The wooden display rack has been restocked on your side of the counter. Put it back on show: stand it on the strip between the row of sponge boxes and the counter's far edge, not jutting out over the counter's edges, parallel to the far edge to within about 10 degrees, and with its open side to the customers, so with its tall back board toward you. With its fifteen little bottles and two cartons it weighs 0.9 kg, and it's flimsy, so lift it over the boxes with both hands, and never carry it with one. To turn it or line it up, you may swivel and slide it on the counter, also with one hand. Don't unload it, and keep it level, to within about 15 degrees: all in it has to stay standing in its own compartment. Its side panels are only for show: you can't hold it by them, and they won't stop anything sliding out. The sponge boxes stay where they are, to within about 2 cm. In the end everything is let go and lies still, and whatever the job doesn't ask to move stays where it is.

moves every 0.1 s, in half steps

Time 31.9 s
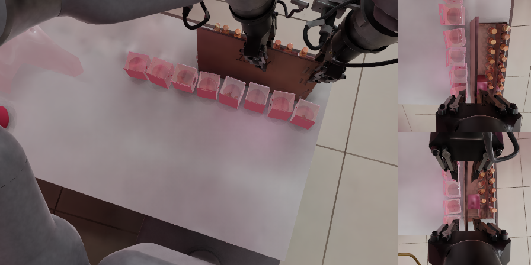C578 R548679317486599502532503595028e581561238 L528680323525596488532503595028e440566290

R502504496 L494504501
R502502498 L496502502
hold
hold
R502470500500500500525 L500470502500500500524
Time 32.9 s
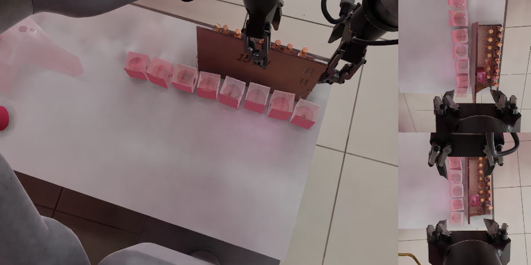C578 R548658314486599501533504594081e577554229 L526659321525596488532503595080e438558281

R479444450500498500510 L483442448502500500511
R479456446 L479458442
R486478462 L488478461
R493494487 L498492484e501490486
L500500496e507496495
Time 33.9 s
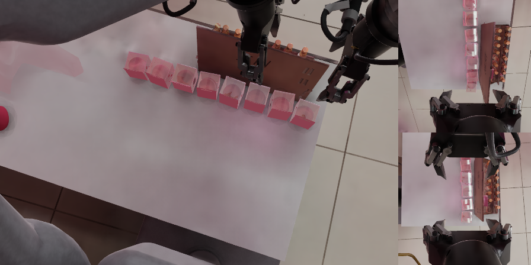C578 R545651305486599501532503595087e577550220 L524652313525596489531503595087e434553272

hold
hold
hold
hold
hold
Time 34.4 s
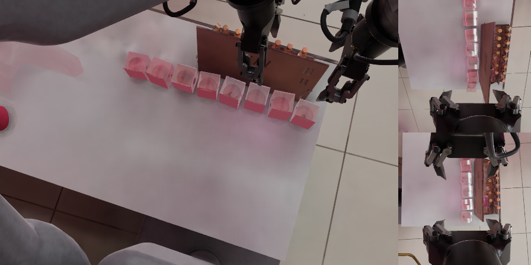C578 R545651305486599501532503595087e577550220 L524652313525596489532503595087e434553272

hold
hold
hold
hold
hold
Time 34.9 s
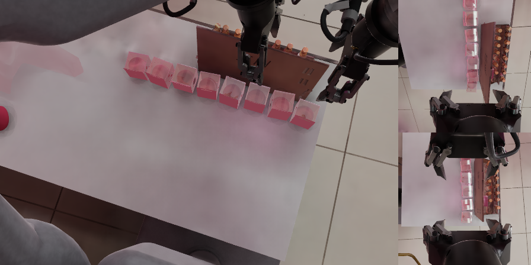C578 R545651305486599501532503595087e577550220 L524652313525596489532503595087e434553272

done
